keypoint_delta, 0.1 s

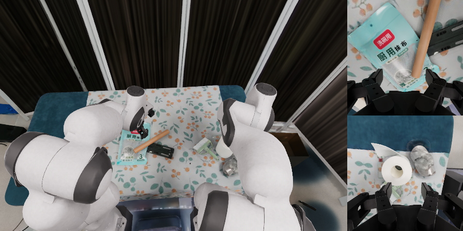R 327 849 457, 0 100 0, 14 0 -99, 52. L -167 956 519, -11 99 -3, 77 6 -64, 74. Camera 1104, 2 83 55, 100 -3 0

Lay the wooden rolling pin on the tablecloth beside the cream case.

R500500500500500496499500505 L577523526487494479517506497
